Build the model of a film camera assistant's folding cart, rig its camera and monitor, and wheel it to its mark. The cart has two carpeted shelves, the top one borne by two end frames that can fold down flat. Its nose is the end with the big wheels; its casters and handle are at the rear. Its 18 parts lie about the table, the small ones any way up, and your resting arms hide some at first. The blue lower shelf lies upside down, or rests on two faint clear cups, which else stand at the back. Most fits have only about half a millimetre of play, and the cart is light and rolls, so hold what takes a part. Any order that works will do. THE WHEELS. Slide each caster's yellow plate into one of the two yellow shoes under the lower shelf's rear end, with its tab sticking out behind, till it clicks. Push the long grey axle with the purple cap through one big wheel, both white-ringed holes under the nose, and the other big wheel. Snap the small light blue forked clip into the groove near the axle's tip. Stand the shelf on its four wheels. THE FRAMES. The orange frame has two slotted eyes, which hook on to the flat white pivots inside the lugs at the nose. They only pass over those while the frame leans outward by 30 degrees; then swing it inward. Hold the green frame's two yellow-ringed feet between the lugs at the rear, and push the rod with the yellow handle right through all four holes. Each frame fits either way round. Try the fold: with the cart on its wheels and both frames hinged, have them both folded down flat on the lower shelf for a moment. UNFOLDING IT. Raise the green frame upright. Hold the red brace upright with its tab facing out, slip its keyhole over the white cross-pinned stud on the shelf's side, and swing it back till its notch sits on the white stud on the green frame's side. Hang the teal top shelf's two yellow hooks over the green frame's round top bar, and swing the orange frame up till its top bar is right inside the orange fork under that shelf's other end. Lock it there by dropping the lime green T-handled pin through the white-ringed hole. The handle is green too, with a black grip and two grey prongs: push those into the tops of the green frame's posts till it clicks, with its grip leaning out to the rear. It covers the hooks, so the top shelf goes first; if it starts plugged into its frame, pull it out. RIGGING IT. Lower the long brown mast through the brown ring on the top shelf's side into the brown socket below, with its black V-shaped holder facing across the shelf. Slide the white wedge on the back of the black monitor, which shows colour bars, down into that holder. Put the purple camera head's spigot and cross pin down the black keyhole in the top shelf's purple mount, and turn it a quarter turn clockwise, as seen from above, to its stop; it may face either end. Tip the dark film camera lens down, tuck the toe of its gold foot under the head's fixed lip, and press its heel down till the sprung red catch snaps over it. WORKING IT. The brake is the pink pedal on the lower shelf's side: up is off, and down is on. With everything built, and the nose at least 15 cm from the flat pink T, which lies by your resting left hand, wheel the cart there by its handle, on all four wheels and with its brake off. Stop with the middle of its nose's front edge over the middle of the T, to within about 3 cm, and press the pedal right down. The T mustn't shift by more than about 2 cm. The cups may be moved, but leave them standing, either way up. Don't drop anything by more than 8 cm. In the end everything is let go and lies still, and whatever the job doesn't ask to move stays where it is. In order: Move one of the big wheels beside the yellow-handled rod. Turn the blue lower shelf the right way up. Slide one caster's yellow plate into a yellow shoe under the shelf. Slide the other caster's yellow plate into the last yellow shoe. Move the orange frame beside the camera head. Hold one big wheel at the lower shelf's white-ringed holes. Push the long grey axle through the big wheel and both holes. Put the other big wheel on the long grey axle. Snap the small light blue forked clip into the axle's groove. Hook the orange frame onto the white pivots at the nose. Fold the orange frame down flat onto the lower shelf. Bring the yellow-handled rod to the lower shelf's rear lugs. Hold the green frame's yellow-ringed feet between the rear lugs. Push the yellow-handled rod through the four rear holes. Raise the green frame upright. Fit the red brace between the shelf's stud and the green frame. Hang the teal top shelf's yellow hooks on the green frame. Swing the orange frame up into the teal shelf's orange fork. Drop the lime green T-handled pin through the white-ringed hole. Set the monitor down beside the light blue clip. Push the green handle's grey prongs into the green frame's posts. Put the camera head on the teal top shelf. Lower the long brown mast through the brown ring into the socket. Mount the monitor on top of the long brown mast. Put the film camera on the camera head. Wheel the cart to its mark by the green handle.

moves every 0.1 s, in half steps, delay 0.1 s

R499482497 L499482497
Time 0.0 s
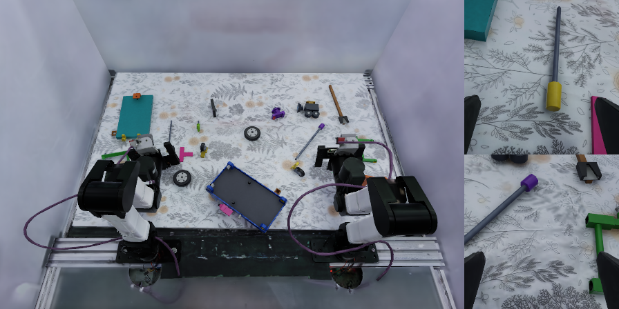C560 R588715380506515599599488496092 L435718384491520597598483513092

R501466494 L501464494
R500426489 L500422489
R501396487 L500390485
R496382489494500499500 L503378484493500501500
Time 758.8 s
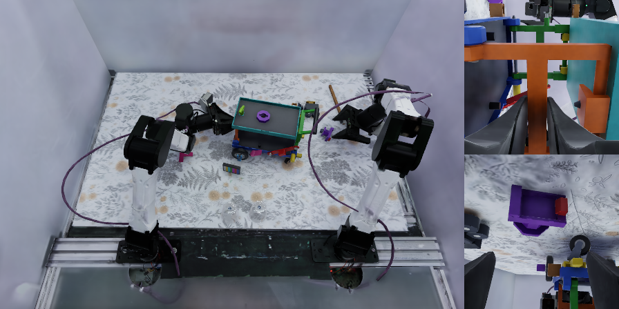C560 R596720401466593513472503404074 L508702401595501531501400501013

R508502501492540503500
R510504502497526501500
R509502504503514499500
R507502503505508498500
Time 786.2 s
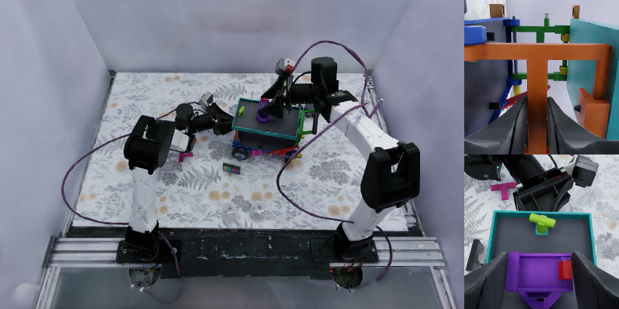C560 R520670391405523520520496598050 L508702401595501531501400501014

R503518508495504496490
R502518505497504497490
R502516505496504498490
R503516503
R501514503
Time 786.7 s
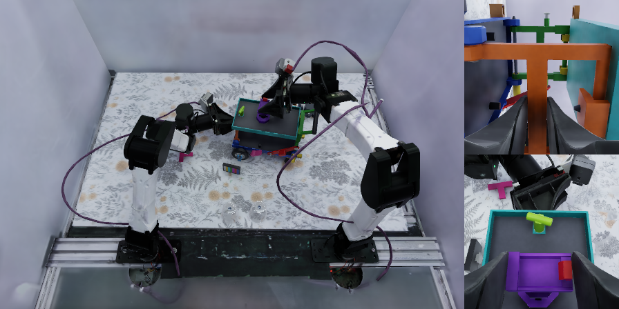C560 R520671391405524522522496598050 L508702401595501531501400501014

R500514500
R500512500
R501508498
hold
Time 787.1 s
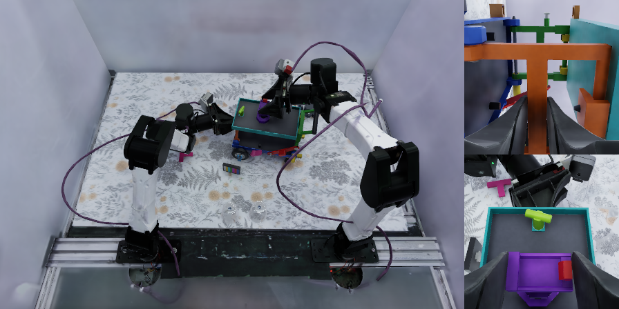C560 R520672391406525522522498597050 L508702401595501531501400501014

hold
hold
hold
hold
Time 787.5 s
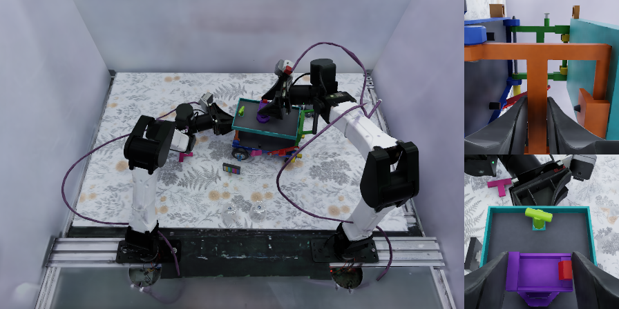C560 R520673391406524522522498597050 L508702401595501531501400501014

R499500497
R501502498
hold
hold
hold
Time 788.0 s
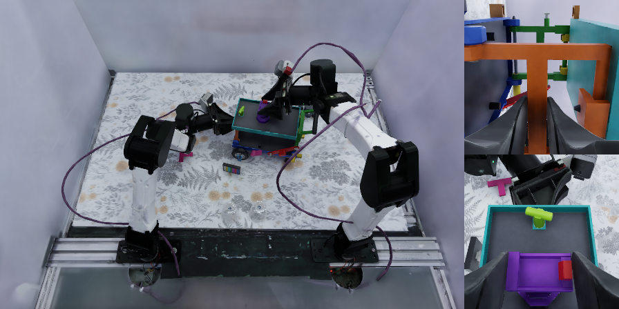C560 R520673391406524522522498597050 L508702401595501531501400501014

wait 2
R501502498
R501506498
R499510497
R499510497
R498510499
R501512498
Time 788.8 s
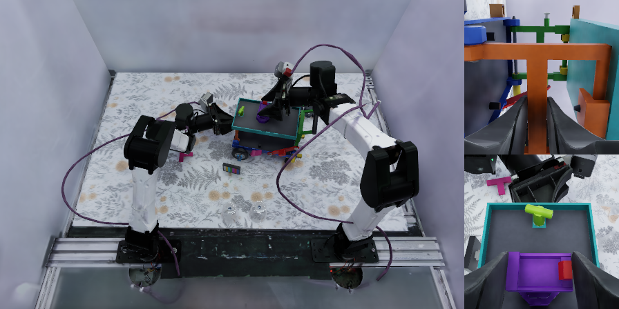C560 R520674391405524522522497598050 L508702401595501531501400501014

R501516498
R503520499
R503520499 L504500500
R504520500495502496490 L504500500
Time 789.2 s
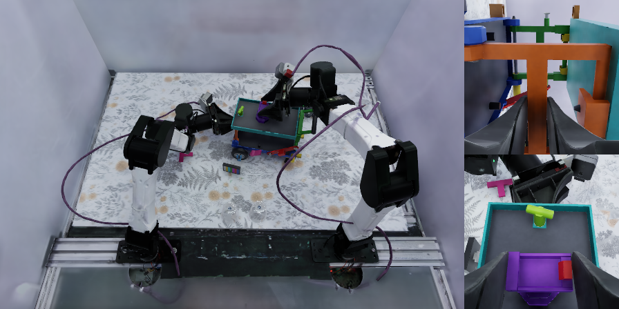C560 R520674391405522521521496598050 L508702401595501531501400501014

R504520500495504496490 L504500500
R504520500493504495490 L504500500
R504520500493504495490
R504520500493504495490
R504520500495504496490
R504520500493504495490
R503518499493502495490
R503516499493502495490
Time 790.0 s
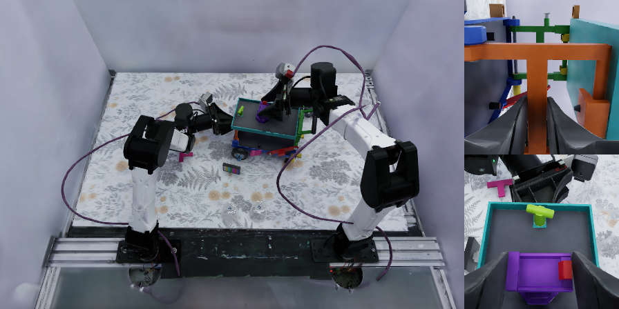C560 R520675391405523522521496598050 L508702401595501531501400501014

R503514499
hold
hold
hold
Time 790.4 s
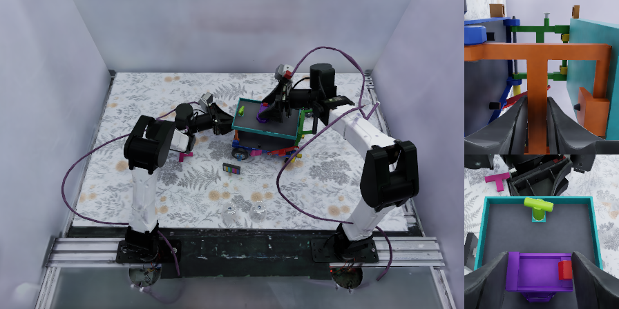C560 R521677391406525523523498597050 L508702401595501531501400501014

R498500499500506500490
R500500500500512500490
R499500502499526502490
R499498502499538502490
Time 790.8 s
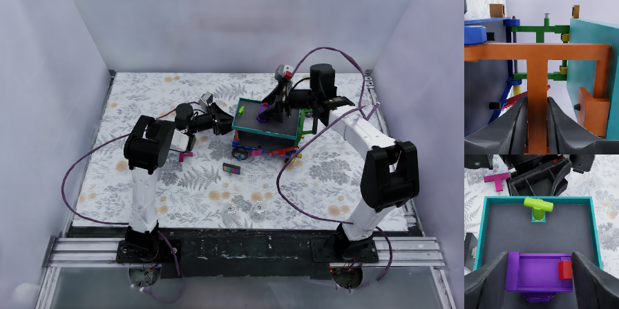C560 R521677391406525525525496597050 L508702401595501531501400501014

R500498504497548503490
R501498507494552504490
R502498510493556506490
R504498511492558508490
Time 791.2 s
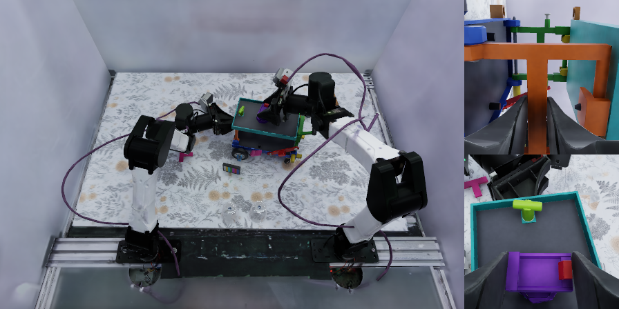C560 R521676392414525545545494589050 L508702401595501531501400501014

R504498511495558507490
R506498511495558507490
R506498511495558507490
R505498509497558507490
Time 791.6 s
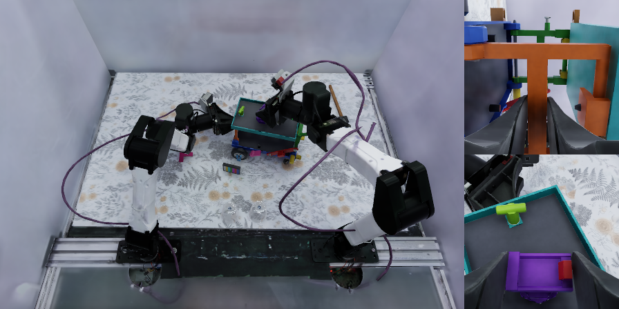C560 R521677393428525565566496575050 L508702401595501531501400501014

R505498509498558506490
R508498508499558506490
R508498506499556506490
R511498505499558506490
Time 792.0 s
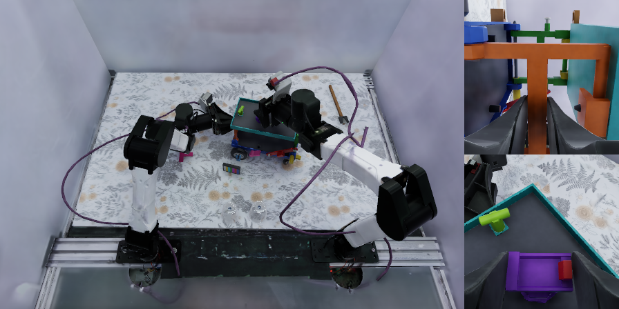C560 R521677394447526581583496555050 L508702401595501531501400501014

R511498505499558506490
R513498506499558506490
R512500507499558508490
R512500507499558508490
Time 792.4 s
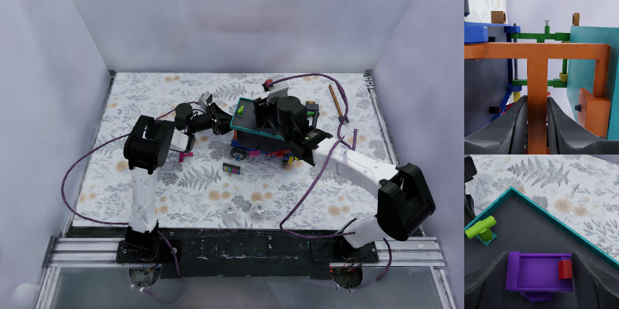C560 R522676395469524592594496533050 L507702401595501531501400501014

R511500505499552506490
R511500505499546506490
R509500504499536506490
R509500504498530506490
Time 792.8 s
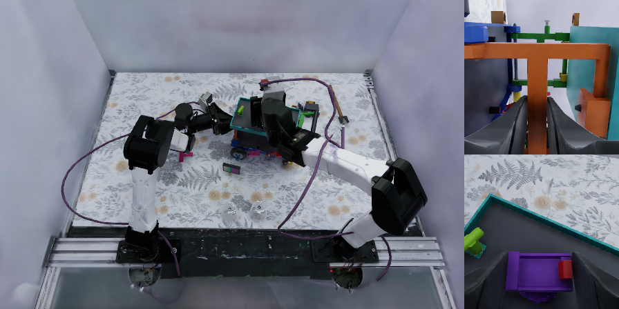C560 R523676395489524596599496512050 L507702401595501531501400501014

R507500503498524504490
R506500502498522504490
R506500502500522504490
R506500502500522504490
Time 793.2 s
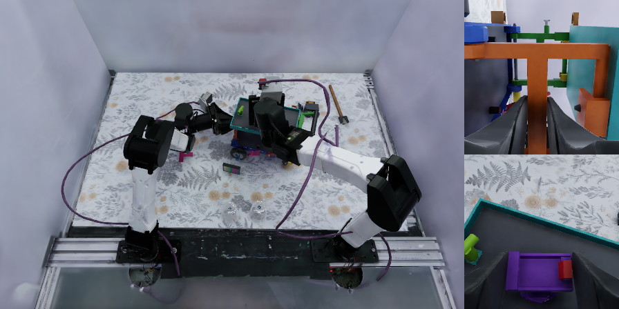C560 R523677395498525597600496503050 L507702401595501531501400501014

R506500502500522504490
R506500502500522504490
R506500502501520503490
R506500502501520503490
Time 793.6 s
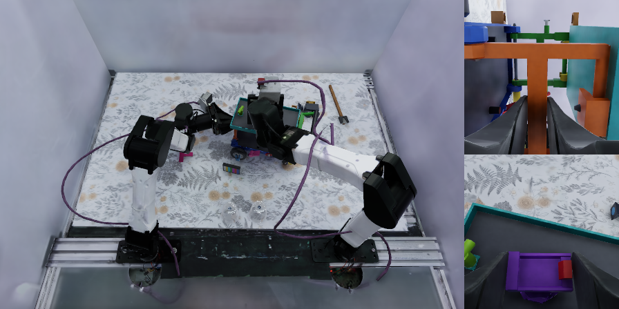C560 R524677396505524597600497496050 L507702401595501531501400501014

R506500502500520504490
R506500502498522504490
R506500502498522504490
R504500502501522503490
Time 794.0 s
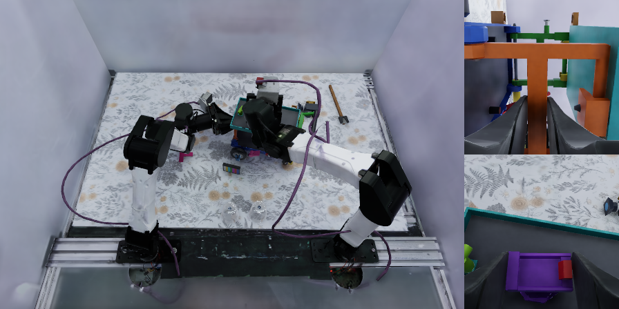C560 R524677396513525596599496488050 L507702402595501531501400501014

R504500500501520503490
R504500500501520503490
R504500500501520503490
R504500500501520503490
